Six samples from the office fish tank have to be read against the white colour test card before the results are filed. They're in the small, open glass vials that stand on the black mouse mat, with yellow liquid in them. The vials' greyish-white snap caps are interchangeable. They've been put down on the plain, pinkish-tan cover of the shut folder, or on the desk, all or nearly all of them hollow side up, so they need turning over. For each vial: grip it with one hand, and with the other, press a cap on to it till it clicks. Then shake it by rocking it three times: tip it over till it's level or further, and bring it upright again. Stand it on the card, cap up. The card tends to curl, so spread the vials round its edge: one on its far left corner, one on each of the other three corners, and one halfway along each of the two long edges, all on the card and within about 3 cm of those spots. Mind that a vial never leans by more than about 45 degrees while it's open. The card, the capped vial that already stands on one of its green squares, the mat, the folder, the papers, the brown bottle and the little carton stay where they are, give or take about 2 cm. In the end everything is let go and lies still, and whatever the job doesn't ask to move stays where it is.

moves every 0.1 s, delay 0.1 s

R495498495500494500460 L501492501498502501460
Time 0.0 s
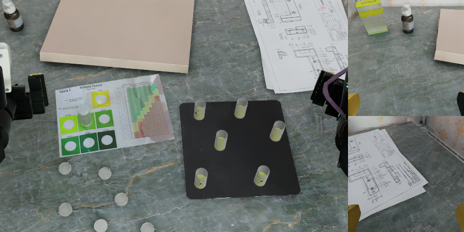C556 R592659372537540584592499460093 L429658373480544588598508518093

R491496490499489500460 L502485501497504502460
R485493484499482499474 L504482499494509503470
R482486483500478499493 L506476499494513505490
R479488481499474498500 L507482495491517506495
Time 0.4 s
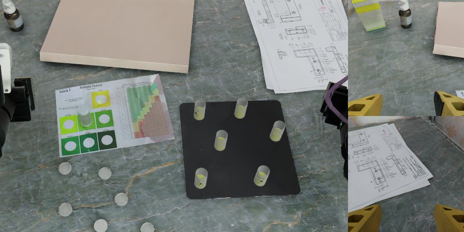C556 R589659368527542587595500470049 L429657371483548586598510514046

R476493480498472498500 L510492490488520507500
R474498478496471497500 L512500486487522506500
R473501477496470497500 L513502483488523505500
R472501476496469497500 L515501482489524504500
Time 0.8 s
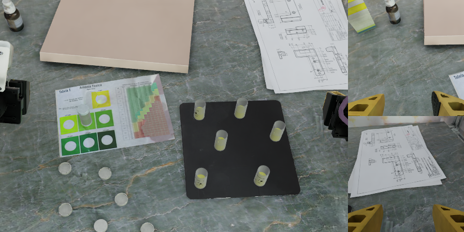C556 R584655362506542591600499494048 L430656368494558581599516497044

R471502474496469498500 L516499481491525503500
R470503473495469498500 L518498480492526502500
R469504472495468498500 L519498478493527501500
R469506471495468498500 L521497476494528499500
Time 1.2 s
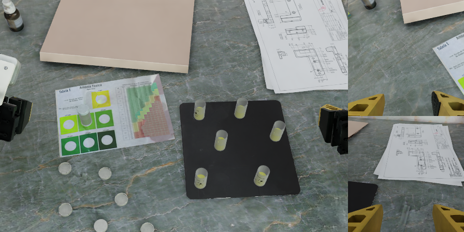C556 R577654356483543588598498520048 L433660361508567574595516475044

R469505470496468498500 L522498475495528498500
R469502470497468499500 L523497473497528496500
R470499471498468499500 L524497471498528495500
R471496472498468500500 L525497468499528493500
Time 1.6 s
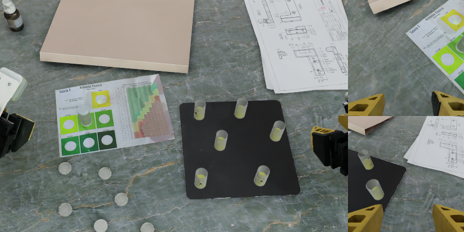C556 R570657348461549578589499546048 L437661354526571565587512453044

R471491474500468500500 L527498465499528491500
R472489475501468500500 L528500462500528489500
R473492474500470501500 L528500462501526489500
R479494479500477501500 L524499469501521490500
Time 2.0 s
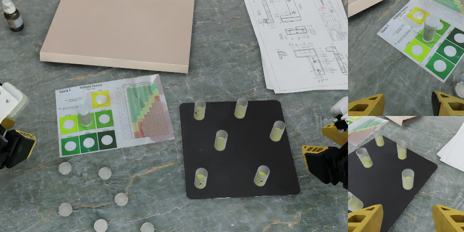C556 R564657341443551565575499566048 L441661347542570558577507437044

R482493480500479502500 L523497473502518490500
R484492482500481502500 L520496476503516490500
R485491484500482502500 L518497477503514490500
R486491485501484502500 L516496479503513491500
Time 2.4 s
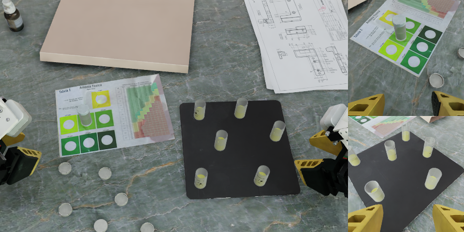C556 R559658335431553549558500581048 L446662340557565551565502424044

R489491489501488503500 L514495484502510493500
R489491490500490503500 L512496486502508493500
R489490491500490503500 L511499486501507493500
R489489490500489503500 L511501486501507493500
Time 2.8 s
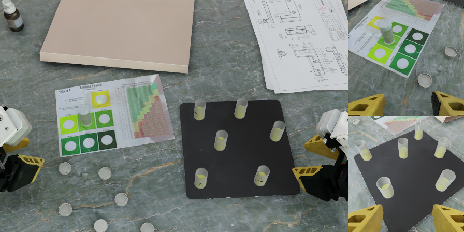C556 R557659333428554543551499586048 L448662337563561548560501420044

R488490489500488503500 L510501487502507493500
R488490489499489504500 L509501488502506494500
R489490491499492504500 L508500491501505494500
R491489494500494504500 L507498494501504495500
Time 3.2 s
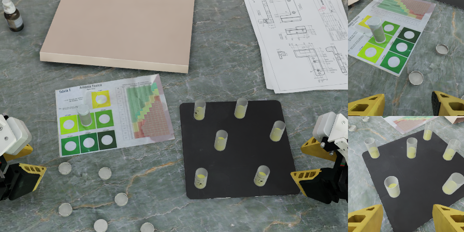C556 R556659331425555537544499590048 L450664334566559546557500418044

R492489496500496504500 L506497496501503496500
R493489496500496504500 L505496497501503496500
R493489497500496504500 L505496497501503496500
R494489497500497504500 L505496497501503496500
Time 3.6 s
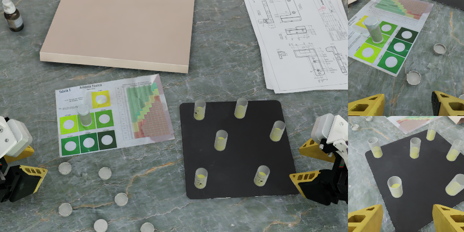C556 R556659331425555536543499590048 L450664334567559545557499418044

R495490497500497504500 L504497497501502497500
R496493497500498503500 L503498497
R498496498 L502499498
R499498499 L501500498
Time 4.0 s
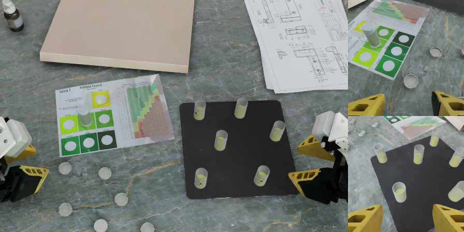C556 R554656330422552534540501592048 L451663334570556545555499416044

hold
hold
hold
hold
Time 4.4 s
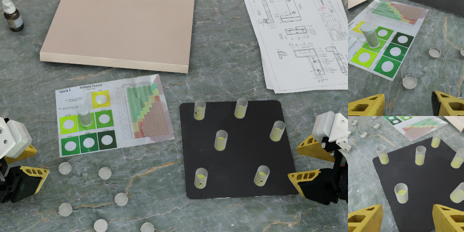C556 R554656330421551534540501592048 L451663333570556545554499416044

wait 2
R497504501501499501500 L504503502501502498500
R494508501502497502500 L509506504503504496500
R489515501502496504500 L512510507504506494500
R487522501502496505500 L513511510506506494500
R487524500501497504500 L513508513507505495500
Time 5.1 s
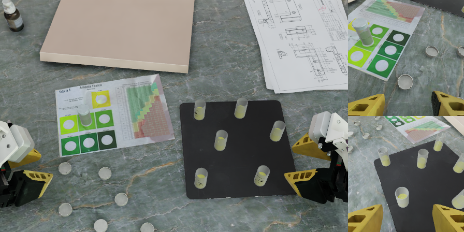C556 R552657330419550531536500593048 L453666333573554542552496415044

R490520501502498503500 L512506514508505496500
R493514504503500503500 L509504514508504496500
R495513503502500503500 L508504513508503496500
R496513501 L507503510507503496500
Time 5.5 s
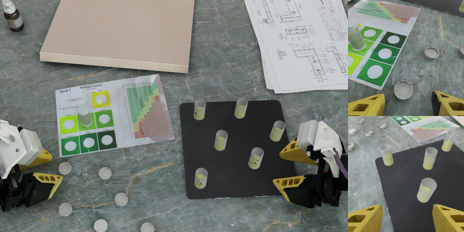C556 R548662330417547529532500595048 L456670334577549540548497412044

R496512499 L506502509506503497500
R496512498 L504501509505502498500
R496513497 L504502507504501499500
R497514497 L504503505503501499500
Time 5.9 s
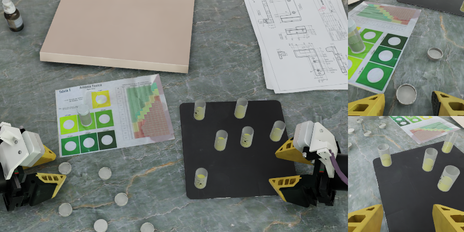C556 R547663331416545529532498595048 L457672336579546541547499412044

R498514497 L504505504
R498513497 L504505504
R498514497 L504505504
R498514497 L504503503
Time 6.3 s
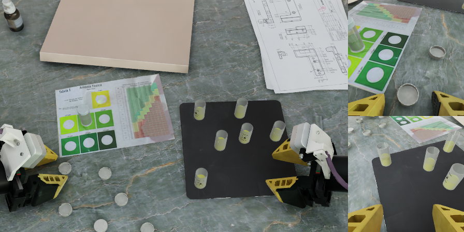C556 R546665331415545529531498595048 L457674336579546541546500411044

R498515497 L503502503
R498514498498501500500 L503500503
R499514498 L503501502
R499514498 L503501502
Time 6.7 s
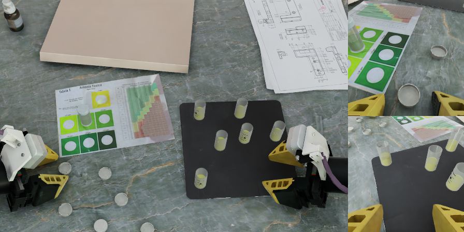C556 R545666331415544528531499595048 L457674337579545542546501411044

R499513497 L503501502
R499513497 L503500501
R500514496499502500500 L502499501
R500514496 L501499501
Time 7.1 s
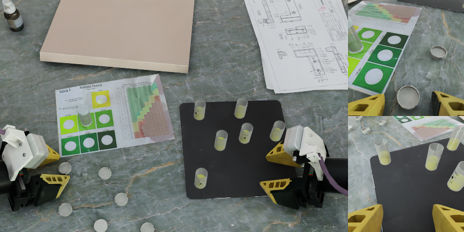C556 R544668332414544527530499595048 L458674337579545541546500411044

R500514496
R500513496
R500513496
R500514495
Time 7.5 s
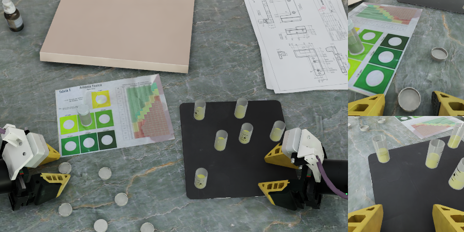C556 R544670332414543528530499595048 L458674337579544541546501411044

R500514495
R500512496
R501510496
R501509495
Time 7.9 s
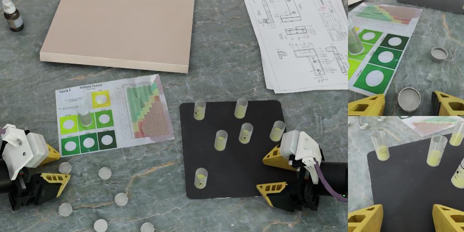C556 R544672332414543528530499595048 L458674337579544541546500411044

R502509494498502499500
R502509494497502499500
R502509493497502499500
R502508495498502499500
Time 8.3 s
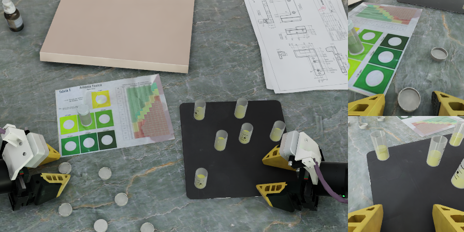C556 R544672332414543528530499595048 L458674337579544541546500411044

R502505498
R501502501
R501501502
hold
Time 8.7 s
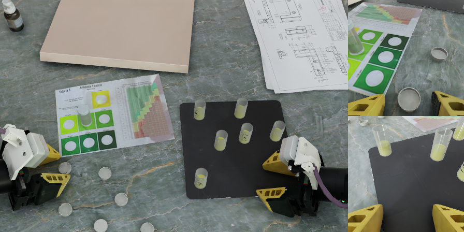C556 R544674331415544528531500595048 L458674337579544541546500411044

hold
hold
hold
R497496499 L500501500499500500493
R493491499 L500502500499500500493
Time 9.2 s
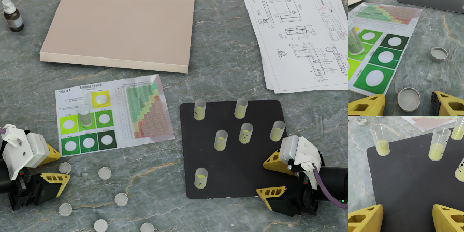C556 R544674331415544529532500595048 L458674337579544541546500411044

R482481498500498500500 L499502500499500500489
R473473498500497500500 L499501500500500500492
R479478498
R477489498497500500500 L499499501501500500470
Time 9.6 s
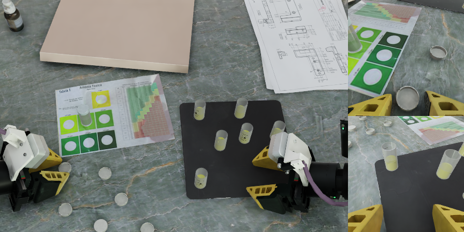C556 R537668330413543526527497596048 L458675337580545541546499411030

R473498498495501499500 L499499501501500500470
R470499499 L499499501501500500480
R475498504500502500500 L499499501501500500480
R484497510502504501500 L499499501501500500480
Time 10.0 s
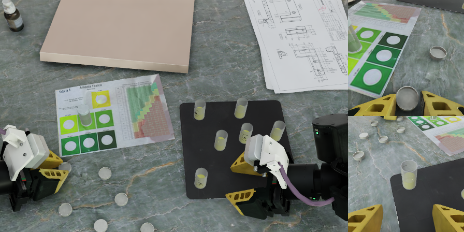C556 R528668326413545519523502597048 L458675337580545541546499411022

R488497511503503501500
R491497511504503501500 L500493501
R491496510504502501500 L500486501
R492496510505502502500 L500472501
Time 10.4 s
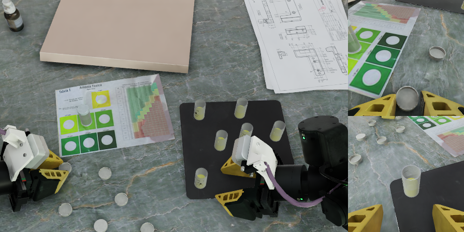C556 R525670327414547520524504597048 L458674336580545540545499411022

R492496510505501502500 L499463503
R493495509505501502500 L499465503
R493495509505501502500 L500473499497500500490
R492496509505501502500 L501480496494500500490
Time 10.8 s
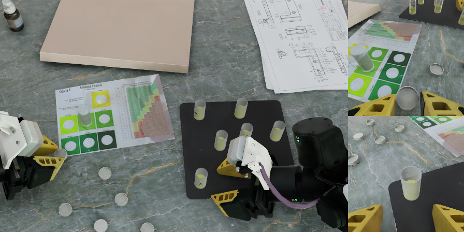C556 R524671327414546520524504597048 L458665338580543543545504411022

R494496508504501501500 L500485497495500500490
R493497508504501501500 L499490499
R492496509505500502500 L499495499
R491499509505500502500 L500495500
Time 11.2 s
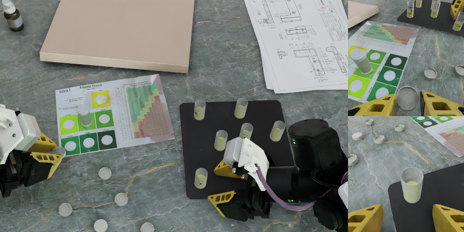C556 R522672327414547520524504597048 L458661337580545540545499411022

R490499510505500502500 L499494502
R491494511506501502500 L499493503
R491495511505501502500 L498494504
R491497511504501501500 L499495504
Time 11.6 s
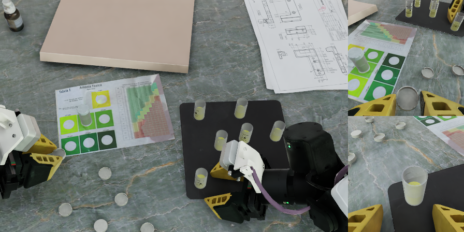C556 R521674327413546520524503597048 L459661336580545539545498411022

R491499511504501501500 L499498503
R491501511503501501500
R492501510
R494501509
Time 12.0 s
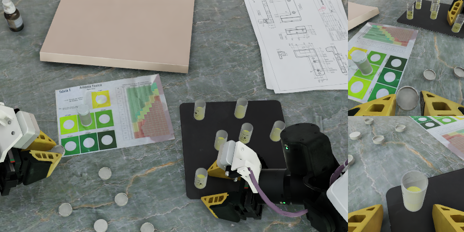C556 R519674328413544520523501597047 L458660337580544540545499411022

R495501508
R495500508
R495501508
R495500508
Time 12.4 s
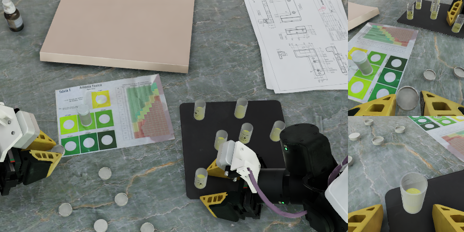C556 R519674328412543521523501597047 L458659337580544540545499411022

R497501507
R500501504
hold
hold
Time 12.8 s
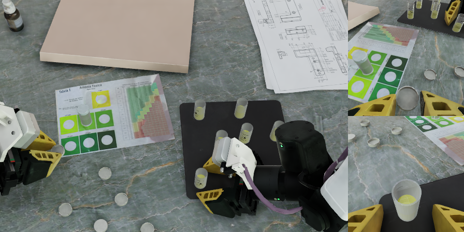C556 R518674330413544522524500597047 L458660337580545540545499411022

hold
R501501501500500499475 L502490503498500498490
R501501501500500499475 L504479506496501497490
R501501498500500499466 L508468511491502493490
R501501497500499500477 L514465511485504490490
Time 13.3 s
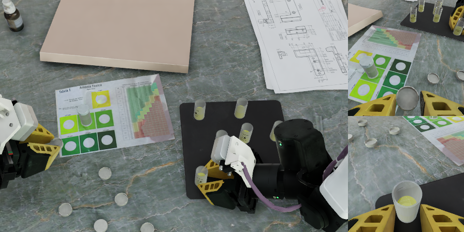C556 R518674331413544522525500597021 L458655340580544541546500411022

R501501497500499500482 L515475505483504489490
R501501497500499500482 L519479502477506487490
R501501497500499500482 L521480502473506485490
R501501497 L525475506471507484490
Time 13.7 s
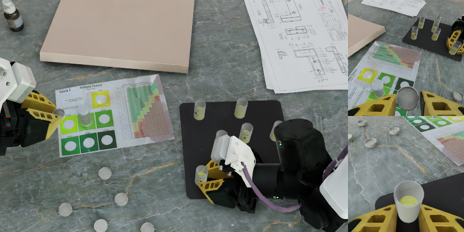C556 R518674331413544522525500597019 L461644346583543534543488410022

R501501497 L525473507471507483490
R501499497 L526476505469507484490
R501497497 L526478505468507484490
R501494497 L527480505467507485490
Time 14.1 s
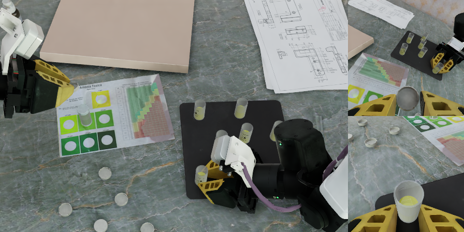C556 R518674331413544522525499597019 L467634353590539521535466413022

R500492496 L528481506466507485490
R500489497 L528483506466506486490
R499486499 L528484506466506487490
R499481501502500503490 L528486506466506488490
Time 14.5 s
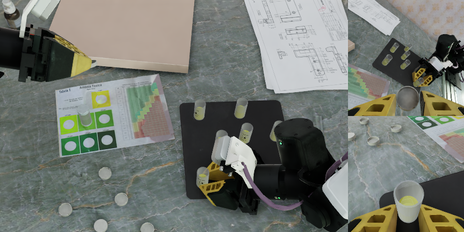C556 R518674329414546521524502597019 L475627358594533507526442423022

R498478502503500504490 L528487507466506488490
R497467505504500507490 L528490507465506489490
R496458507504499509490 L528492506464506490490
R493451514504499512490 L528494506465506491490
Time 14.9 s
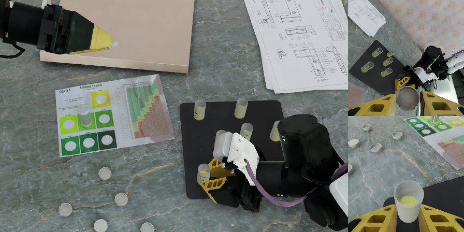C556 R518669329413545521524500597019 L484622363596526494517423438022

R492448522503499514490 L528496505465506491490
R491457521502499513490 L521499502472505493490
R490459526503499514490 L516501500475504494490
R488459530504498515490 L513502500478503495490
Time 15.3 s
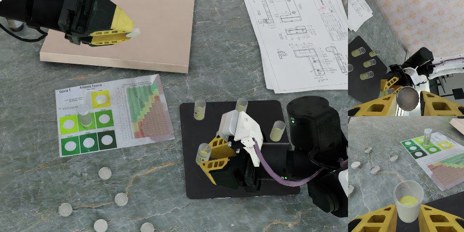C556 R517659333410537522524502597019 L491619366597519484510410457022

R488459533506498515490 L511503500481503495490
R486459539508498516490 L509505499471500498490
R485458541509498517490 L506506498460498501490
R486461538509498516490 L504507498460497502490
